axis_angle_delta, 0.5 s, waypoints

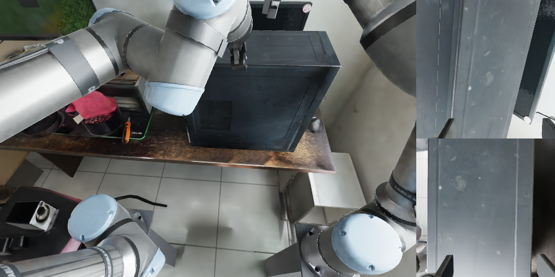R 500 -92 470, -30 10 -95, 95 3 -30, 88. L 380 -20 472, 75 -18 -64, 66 15 73, 88. Camera -111 -1 748, 57 9 -82, 10 -99 -4

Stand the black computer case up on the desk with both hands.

right position: 0.2 1.5 -0.9; rotation: -0.38 0.92 -0.08 0.1
left position: 0.6 -1.7 -0.2; rotation: -0.67 0.45 0.59 2.5
